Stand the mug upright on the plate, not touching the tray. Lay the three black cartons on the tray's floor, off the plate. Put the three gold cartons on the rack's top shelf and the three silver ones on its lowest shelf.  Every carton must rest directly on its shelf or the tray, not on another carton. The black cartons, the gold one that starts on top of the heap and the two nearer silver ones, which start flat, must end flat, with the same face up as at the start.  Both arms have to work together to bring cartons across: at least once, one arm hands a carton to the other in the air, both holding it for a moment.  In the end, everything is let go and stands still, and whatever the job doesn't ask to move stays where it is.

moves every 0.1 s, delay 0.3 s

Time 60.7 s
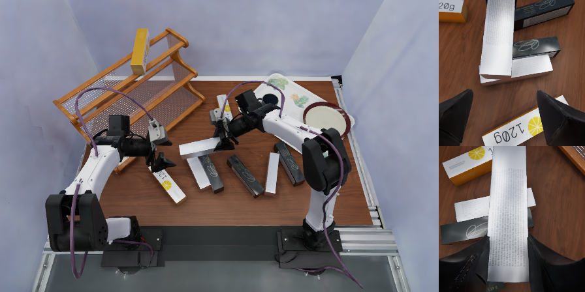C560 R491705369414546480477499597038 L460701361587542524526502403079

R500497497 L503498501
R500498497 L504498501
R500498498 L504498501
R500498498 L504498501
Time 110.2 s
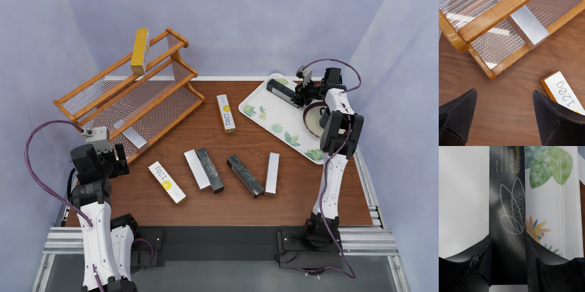C560 R580733450438556555565497576033 L410699353485558580598501517069

R501498494497500500490
R501498495497500500490
R501498495497500500490
R501498495497500500490
R501498495497500500490
R501498495497500500490
R501497496
R502497497
R501497498
R501497500
R501497501
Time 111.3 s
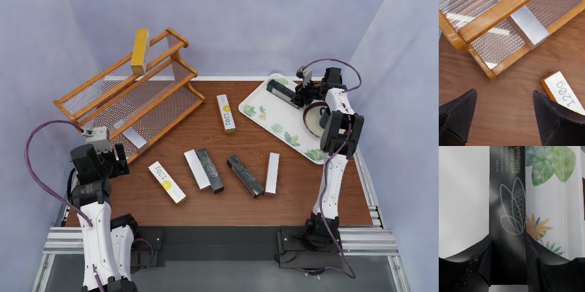C560 R580733449438557554565499576034 L410699353485558580598501517069

R499485504504499501533
R496474507507497502533
R496472507507497502532
R497467511509497501500
R499459512511497501500
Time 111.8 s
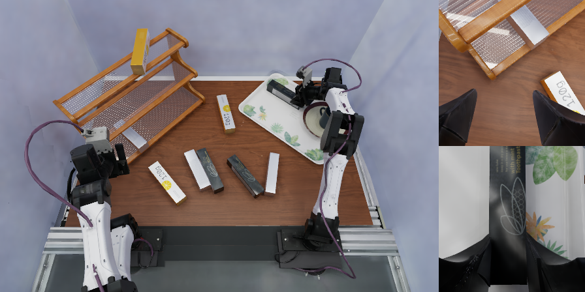C560 R580733448438557553565500576035 L410699353485558580598501517069

R500453512512497501500
R502439509512497501500
R504425507513498501500
R506408505513498501500
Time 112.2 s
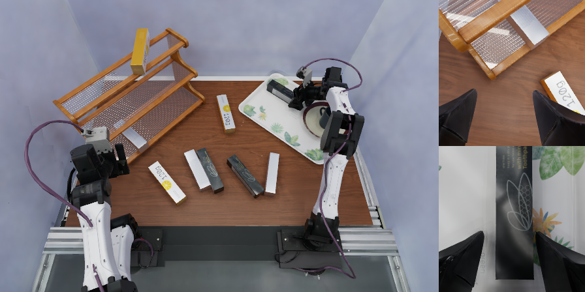C560 R580732446437559550565504576066 L410699353485558580598501517069

R507398500513497501500
R497410494512498500500
R485433485510498500500
R474469473503500499500
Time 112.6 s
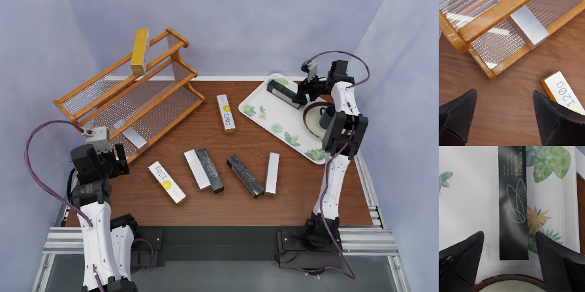C560 R582720445438559552566503575066 L410699353485558580598501517069

R474483475503503497500
R468489477506505494500
R465490477507506493500
R459488472509506494500
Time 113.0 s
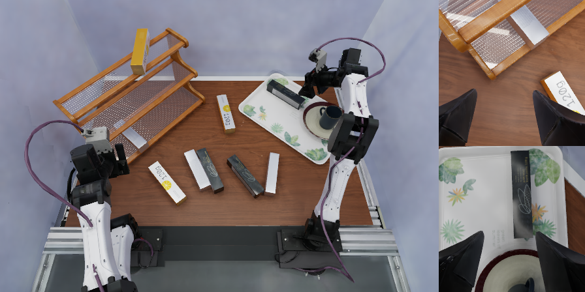C560 R582703436440560553568503574066 L410699353485558580598501517069

R456485472511506495500
R453486469511506497500
R451488468511507498500
R450491467510507500500
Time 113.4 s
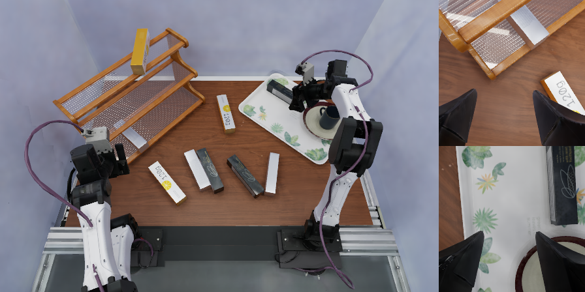C560 R570707420446568550571505571066 L410699353485558580598501517069

R450493465510508501500
R450493464509508502500
R450493463509508502500
R451493462509508503500
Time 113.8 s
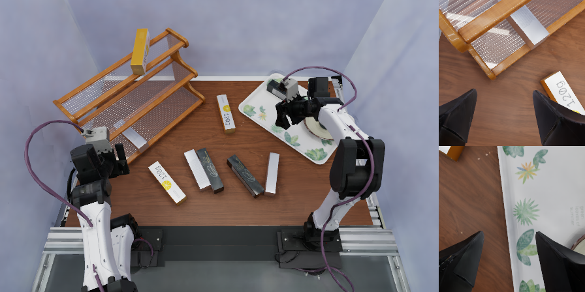C560 R555708400451571550573503568066 L410699353485558580598501517069

R451495460509509504500
R453497457508510505500
R454497456508510505500
R458497462508510506500
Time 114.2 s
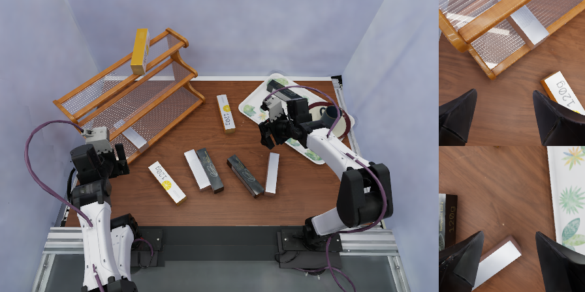C560 R540710381455573551575501566066 L410699353485558580598501517069

R462497467508510506500
R469502480507510507500
R474506489507509507500
R481506502507508508500
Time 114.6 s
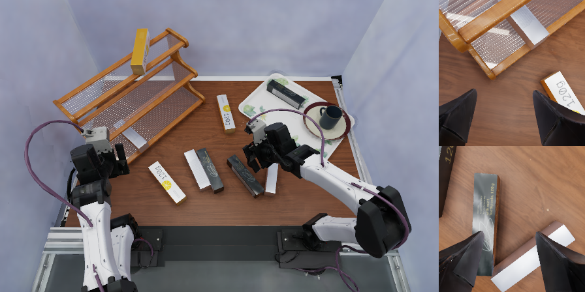C560 R528713360457574552576500565066 L410699353485558580598501517069

R485504509507507508500
R485497514508505509500
R483492515508503508500
R483491514507501508500
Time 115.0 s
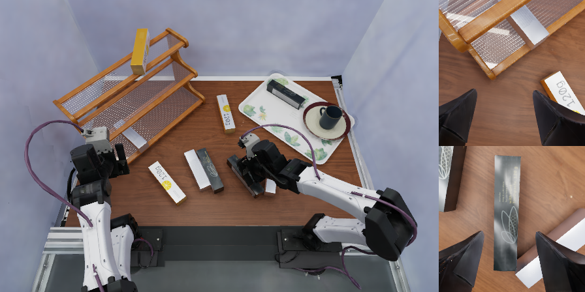C560 R524718352461575554579498561066 L410699353485558580598501517069

R483491513506500508500
R483492512506500507500
R483492512506500507500
R483492512506500507500
